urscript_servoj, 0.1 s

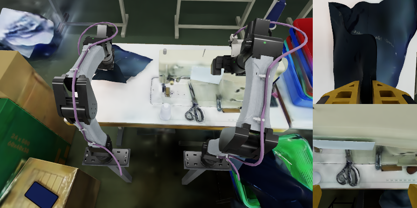R joints -12 77 97 -83 -6 -10, 274 -270 307, 47 1 -88, 0 -100 0, 93. L joints -2 96 84 -51 -13 -87, 410 256 182, 45 22 -86, 89 -7 45, 9. Camera -195 -9 838, 50 2 -86, 4 -100 0
servoj([-0.2037, 1.3353, 1.6917, -1.4491, -0.0997, -0.1819]) # right
rq_move(0) # right
servoj([-0.0283, 1.6791, 1.4704, -0.8835, -0.2314, -1.5198]) # left
rq_move(230) # left

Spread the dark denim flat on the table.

servoj([0.0046, 1.4132, 1.1812, -0.6852, -0.1611, -1.4765]) # left
rq_move(255) # left
